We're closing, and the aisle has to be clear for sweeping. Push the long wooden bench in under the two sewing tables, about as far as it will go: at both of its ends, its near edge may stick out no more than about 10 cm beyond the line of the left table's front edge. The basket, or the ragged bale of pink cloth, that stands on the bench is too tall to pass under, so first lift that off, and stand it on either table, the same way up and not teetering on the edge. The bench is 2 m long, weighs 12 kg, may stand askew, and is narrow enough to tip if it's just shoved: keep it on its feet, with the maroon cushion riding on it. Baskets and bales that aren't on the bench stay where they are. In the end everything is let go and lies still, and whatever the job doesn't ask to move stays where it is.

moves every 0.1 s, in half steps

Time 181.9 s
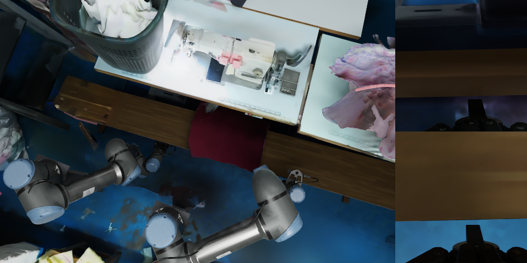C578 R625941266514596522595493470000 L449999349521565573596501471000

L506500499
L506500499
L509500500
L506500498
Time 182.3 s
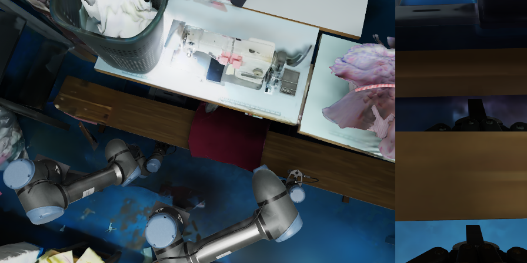C578 R625941266514596522595493470000 L450999349521565573596501471000

L506500499
L506500498
L506500499
R501500502 L504498500
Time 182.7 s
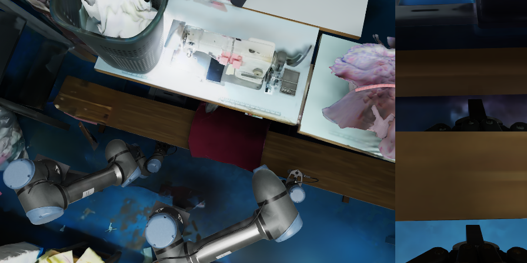C578 R625941266514596522595493470000 L451999348521565573596501471000

R501498502
hold
L503496503
L503496503
L503496503
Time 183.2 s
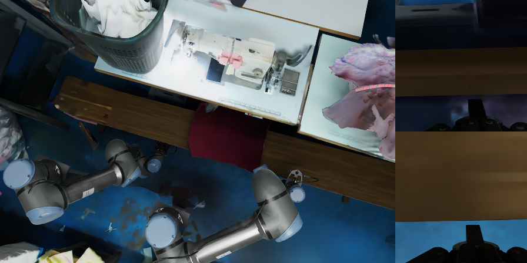C578 R625941267514597522595493470000 L451999348521565573596501471000

L503498501
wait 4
R502500504 L502500506
R503500507 L504500514
R504498509 L504500514
R503498507 L500502509
